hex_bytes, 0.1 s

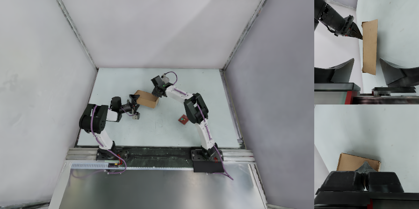R -29 917 626, -20 79 58, 87 42 -27, 0. L -148 904 550, 84 29 46, -11 92 -37, 88. Camera 985, -1 87 50, 100 1 0

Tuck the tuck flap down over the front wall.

7E98027EF800800800FFF8048067F8800800800012
